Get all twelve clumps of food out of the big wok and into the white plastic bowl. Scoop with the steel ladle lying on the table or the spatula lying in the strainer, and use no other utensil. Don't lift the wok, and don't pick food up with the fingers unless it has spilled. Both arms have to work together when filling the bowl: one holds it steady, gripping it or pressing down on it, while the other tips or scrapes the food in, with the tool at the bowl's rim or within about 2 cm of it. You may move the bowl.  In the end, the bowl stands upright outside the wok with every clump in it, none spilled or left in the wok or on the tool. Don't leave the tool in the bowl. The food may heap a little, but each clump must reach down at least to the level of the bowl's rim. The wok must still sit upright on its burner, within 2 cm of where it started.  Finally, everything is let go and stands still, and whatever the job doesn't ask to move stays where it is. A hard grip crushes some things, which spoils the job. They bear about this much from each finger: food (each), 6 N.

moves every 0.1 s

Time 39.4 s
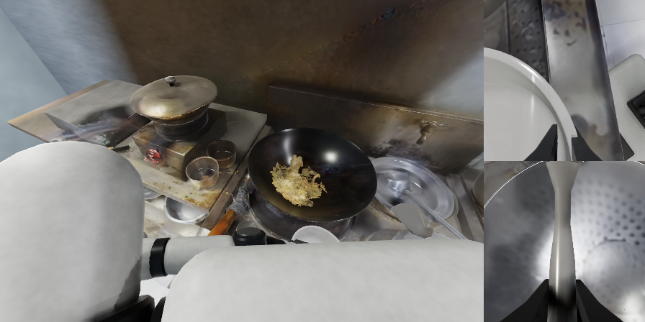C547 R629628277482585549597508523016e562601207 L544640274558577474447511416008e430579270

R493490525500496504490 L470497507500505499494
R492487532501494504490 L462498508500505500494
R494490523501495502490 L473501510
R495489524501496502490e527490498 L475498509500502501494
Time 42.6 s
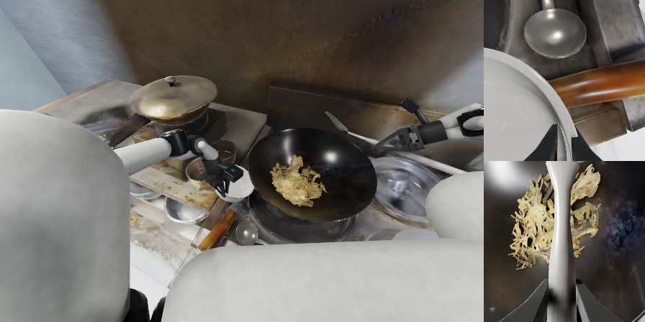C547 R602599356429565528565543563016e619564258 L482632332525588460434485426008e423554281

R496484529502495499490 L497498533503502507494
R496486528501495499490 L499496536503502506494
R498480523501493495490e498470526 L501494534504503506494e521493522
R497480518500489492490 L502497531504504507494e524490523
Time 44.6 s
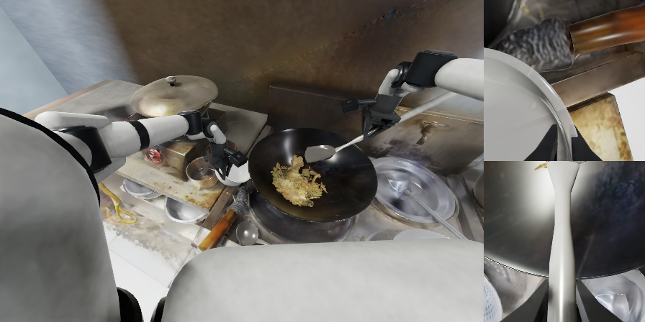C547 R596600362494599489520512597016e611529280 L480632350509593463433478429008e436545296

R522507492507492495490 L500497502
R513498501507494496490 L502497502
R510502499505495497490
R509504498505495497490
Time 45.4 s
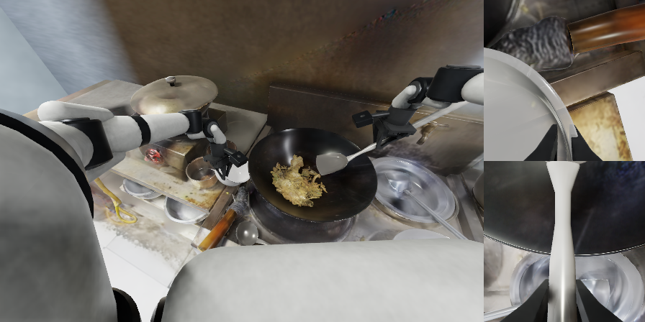C547 R604602358501600499508501600016e614525272 L480631350509593463433478429008e438542297

R506501500503497498490 L501498502
R506501501504496498490
R506501501504497498490
R504500501
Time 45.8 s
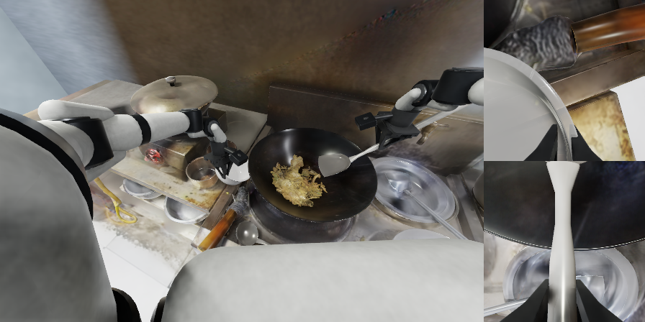C547 R606603358502600502505498600016e615525270 L480631351509593464433479429008e438542298

R501499503
R500499503
R500498504
R500498504
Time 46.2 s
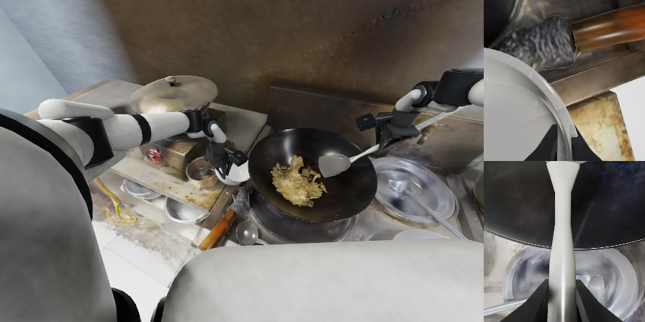C547 R606603358502600502505498600016e615525270 L480631351509593464433479429008e438541298

R500499502
hold
hold
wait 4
R499498501501501498490 L503499501500500501494
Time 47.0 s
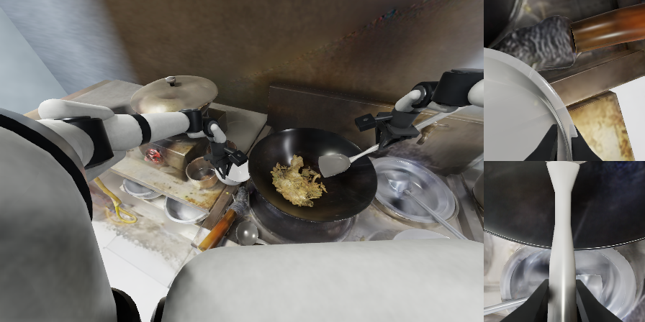C547 R606603358503600503504497600016e615524270 L480631351509593464433479429008e439541298

R498496502503501496490 L505498503500500503494
R494493503508502491490 L511497507501500505494
R493488505512503487490 L513497509502500507494
R491486506513503485490 L511498507501501506494
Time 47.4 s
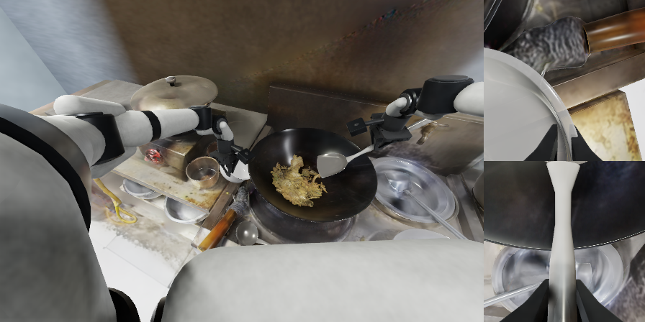C547 R603603358516598514505485599016e615524269 L485630353504594465434477429008e443541300

R492487506513504485490 L507498504500501505494
R489490506514504485490 L500499503500499503494e509493503
R485493506514503485490 L497499502e506492502
R482496506513502486490 L499498502
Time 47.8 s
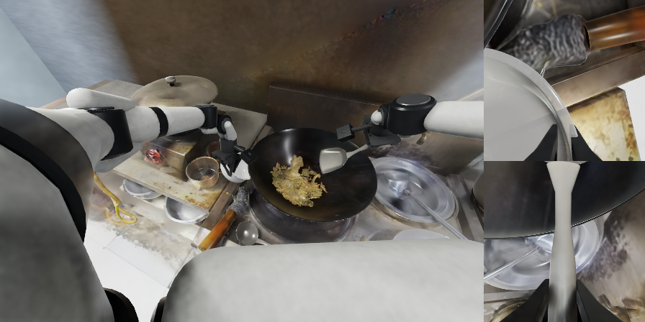C547 R600601359538587530505466594016e613526271 L486631354500594465435474429008e446540301

R483497507513503486490 L501497501
R487503510512503488490 L501498500
R490509512510502491490
R500515513506502494490e494524515
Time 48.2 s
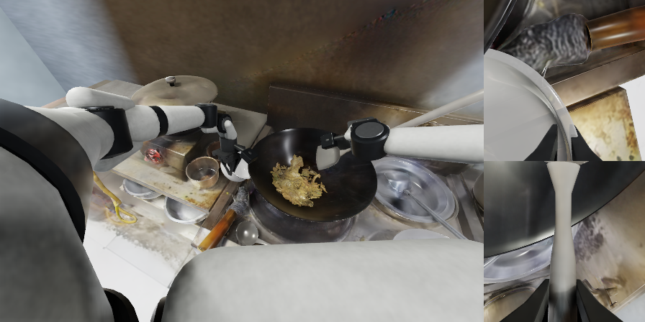C547 R594604363551575542500451587016e609533279 L486630354501594465435474429008e446539302

R504520513502501497490e496524511
R504522504499503499490 Le505494501
R500518499498503499490 Le506493502
R495514499499502502490 L501498503
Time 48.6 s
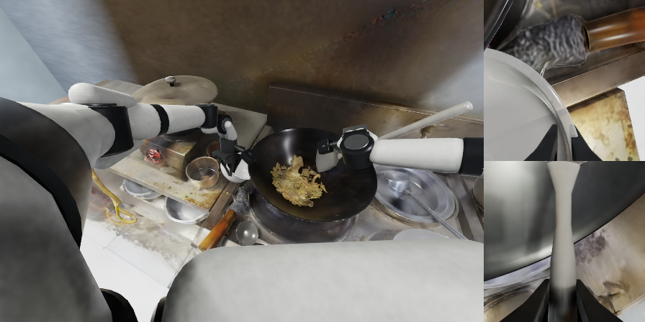C547 R595612365554574541501451587016e608540282 L486630354500594465435473429008e447538302

R494513499499501505490 L501498502
R498517498498500509490
R499521496497499512490
R501520495496499512490
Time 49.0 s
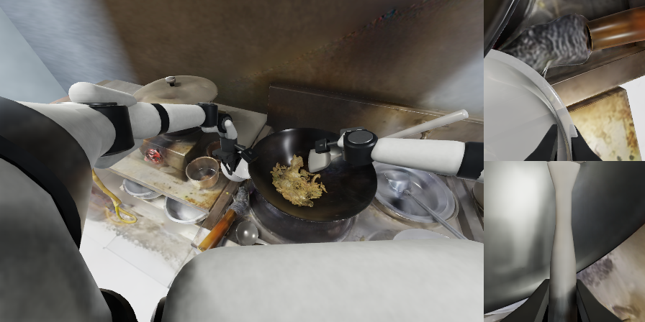C547 R593616366543580541506452588016e610544280 L486630354501594465435474429007e447538302

R498521493494499512490
R495520494493498510490
R492519495492497509490
R490518496492495508490 Le505495501
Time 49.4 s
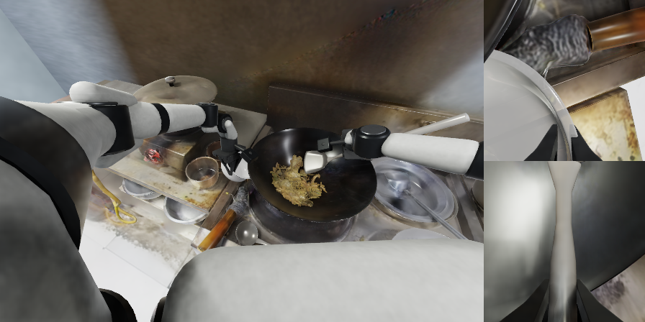C547 R593620366532587538508458590016e613545276 L487630353501594465435474429007e448538301

R490517497492494506490 Le505494501
R492516497493494505490 L500498501
R489517497492493506490 L501498501
R487520495492493507490
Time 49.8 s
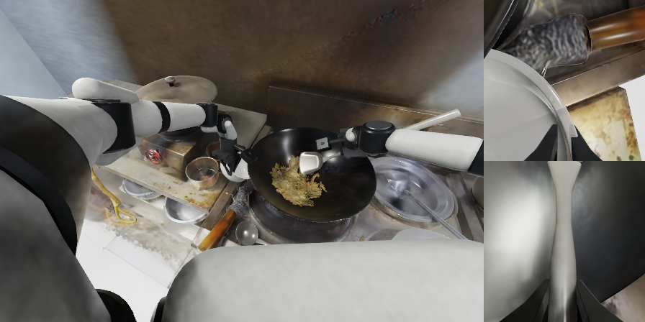C547 R591621369524590537501461592016e613545276 L486630353500594465435474429007e449537301

R486523493493493508490
R487525491493494510490
R490523493495495511490
R490524492495495511490e502513495
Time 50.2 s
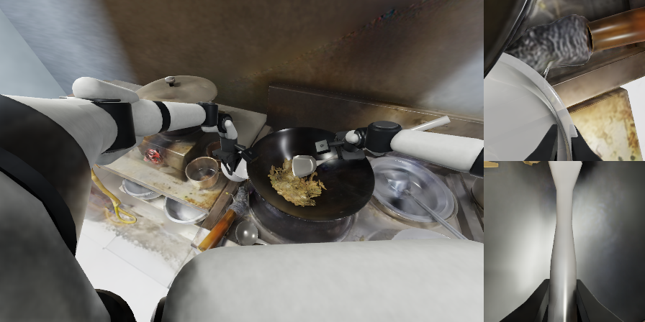C547 R589626370510593535497465594016e614547276 L487630353501594465435474429007e449537301

R489525492494495512490e501515496
R485524492493495512490
R482522493492495512490
R477519492491496511490 Le505495501
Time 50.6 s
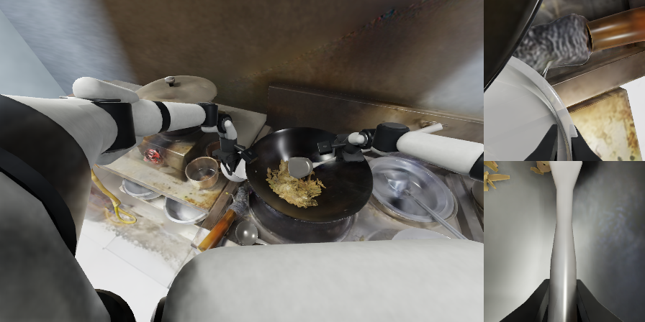C547 R587631371497595531496469595016e614551275 L487630353501594465435474429007e449537301

R474516491491497509490 Le505495501
R476512491493497507490 L501498502
R477509491494497506490 L501498501
R477507491494498506490
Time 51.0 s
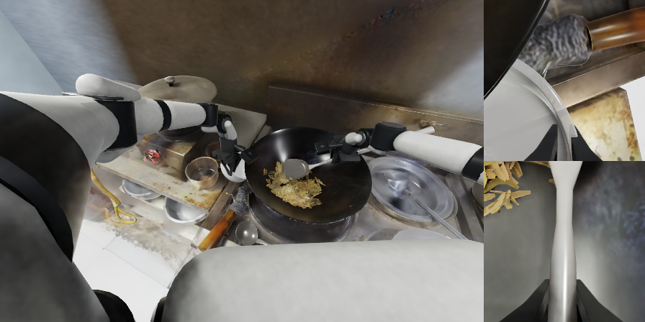C547 R584633370492596526497473596016e613552276 L486630353501594465435474429007e450536301

R477507491494498505490
R477506492494498505490
R478505492495498505490
R477505492495498505490
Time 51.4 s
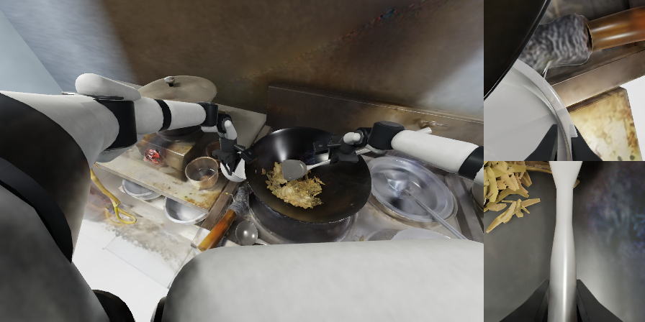C547 R582633369491597523498476597016e612553277 L486630353500594465435474429007e450536301

R475505491495498505490
R476504492496497505490
R477504492496497505490
R478505493497497504490
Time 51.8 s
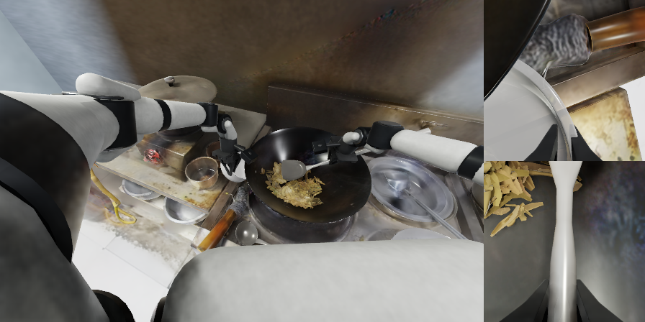C547 R582633369490597522499478597016e612553277 L486630353500594465435474429007e450536301

R479504493497497504490
R479504493497497504490
R479504493497497504490
R480504493497497504490
R480504493497497504490
R480505493497497504490
R480505493497497504490
R481504493497497504490
R481504493497497504490
R481505493497497504490
R481505493497497504490
R481505493497497504490
R481504493497497504490
R481504493497497504490
R481504493497497504490
R482504493497497503490
R482504493497497503490
R483504494497497503490
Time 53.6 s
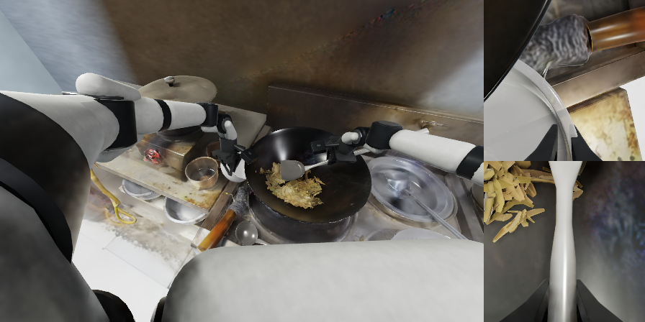C547 R580633369489597522499478598016e612553277 L486630353500594465435474429007e450536301

R484504494497497503490
R485504494497497503490
R485504494498498503490
R486504494498498503490
R486504494498498503490
R487504494498498503490
R487504494498498503490
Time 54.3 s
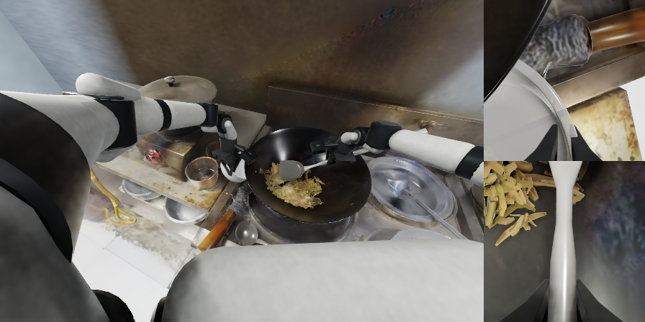C547 R579633369488597521498478598016e612553277 L487630353501594465435474429007e450536301

R487504495498498502490
R488504495498498502490
R489504495498498502490
R489504495498498502490
R489504495498498502490
R489504495498498502490
R490504495498498502490
R490504495498498502490
R489504495498498502490
R490504495498498502490
R490504495498498502490
R490504495498498502490
R493501495
R496498496499499501490
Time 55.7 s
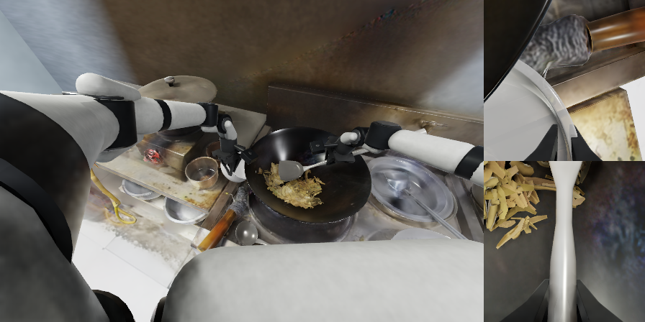C547 R578633368488597521498478598016e612553278 L487630353501594465435474429007e450536301

R504489499498500499490
R513480502497501496490
R522469506494501491490
R527458513494502487490
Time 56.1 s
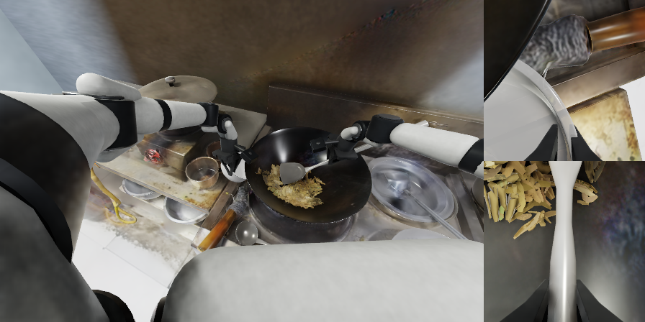C547 R579630366490599514494486599016e612551278 L487630353501594465435474429007e450536301

R529454519494502485490
R523457517493502485490
R515469512494502489490
R510477510496502493490
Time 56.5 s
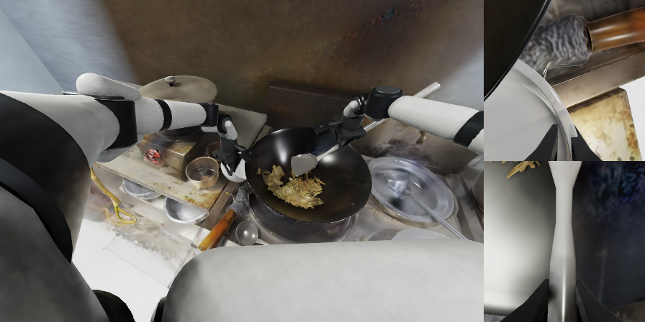C547 R586615372509599505493495600016e608545284 L487630353501594465435474429007e450536301

R510487506498502496490
R508492502
R507495501
R508495501
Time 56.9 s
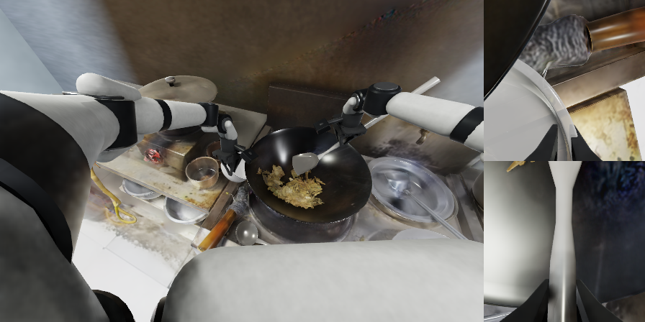C547 R587614373512599503493498600016e607544286 L487630353501594465435474429007e450536301

R508494501
R508494501
R507495502
R505496502
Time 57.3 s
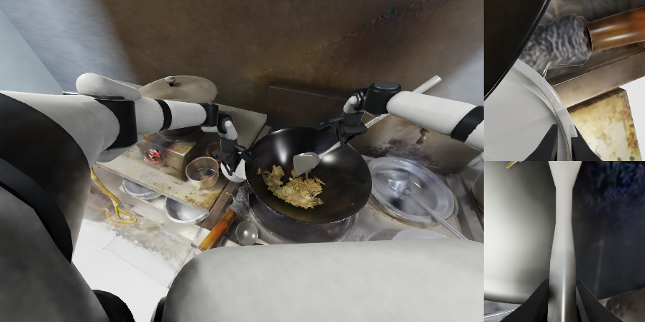C547 R587613373512599503493498600016e607544286 L487630353501594465435474429007e450536301

R503497501
R501497500
hold
hold
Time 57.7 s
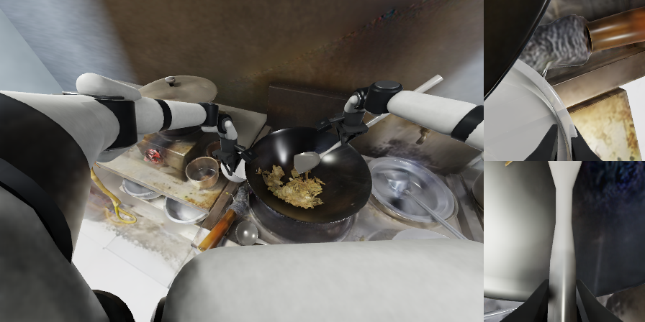C547 R588613373513599503494498600016e608544285 L487630353501594465435474429007e450535301

hold
R499503495503500501490 L498498500
R497506489506500501490 L497497500
R495516479509499502490 L494496500500500501494
R494527470510500503490 L492496499
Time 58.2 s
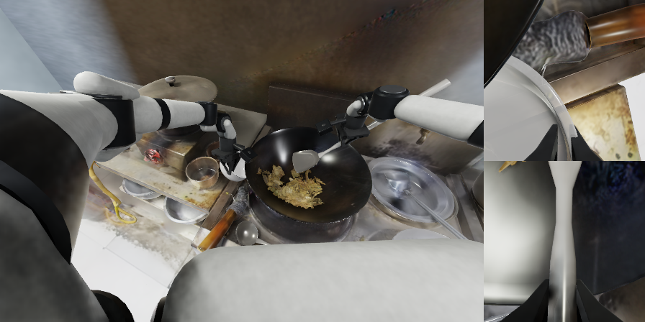C547 R586613370511598515494486599016e611542281 L485630353500594466436474428007e450535301

R497525474506500502490 L495497498
R497526484504500501490 L496498498
R492527493505500501490 L497498497500501501494
R487527495503500500490 L497498498
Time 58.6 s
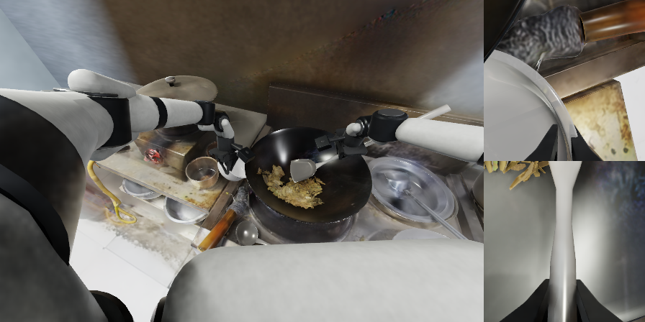C547 R586621365509597521495479598016e614544276 L484629353499594466435474428007e449534301

R487526496500500498490 L499499498
R487518500500498501490 L499499499
R489513501500498503490
R494512503500497507490
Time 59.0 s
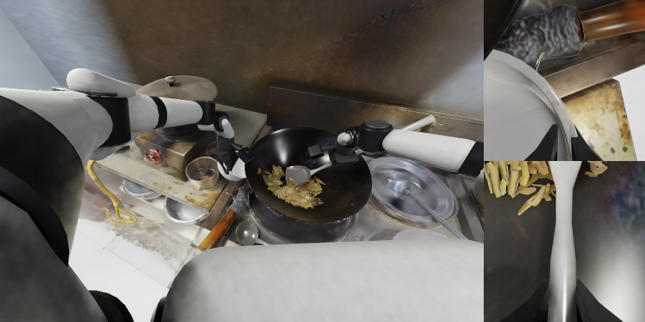C547 R582629364508598520494480598016e612549277 L484629353499594466435473429007e449534301

R495515504500496510490
R493516503500495511490e501514496
R491518500498495512490e500516497
R487515499497496511490
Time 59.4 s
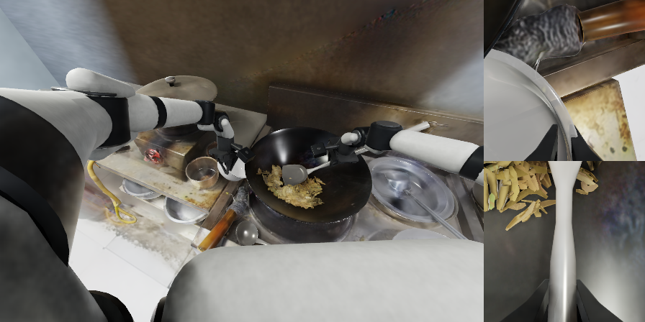C547 R581633366494598519491480598016e613553277 L484629353499594466435473429007e449534301

R482512499497496509490
R475507498497496508490
R473504496497496507490
R478503495497497505490
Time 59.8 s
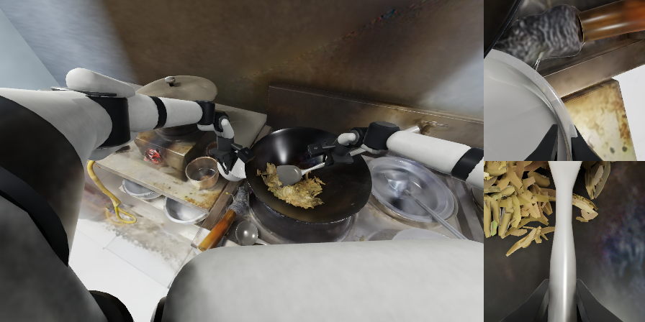C547 R576634367486598516490482598016e612555278 L484629353499594466435473429007e449534301

R484502495498499504490
R484502494498499504490
R483502494498499504490 Le504496501
R484502494498499503490 Le505496501
